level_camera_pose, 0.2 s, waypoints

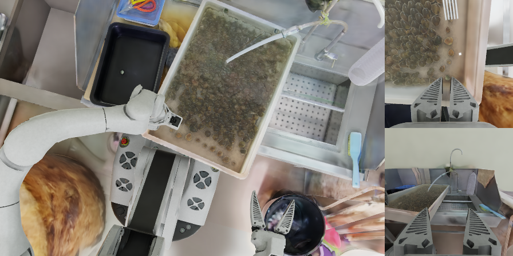R 264 1147 -109, 21 38 90, 97 2 -23, 119. L -127 1264 161, -2 100 -4, -40 -4 -92, 25. Camera 1400, 0 99 11, 100 0 0
R566787223521538590597502477119 L468816290498600496460496408025

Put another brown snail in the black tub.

L467821289498600496461496408026
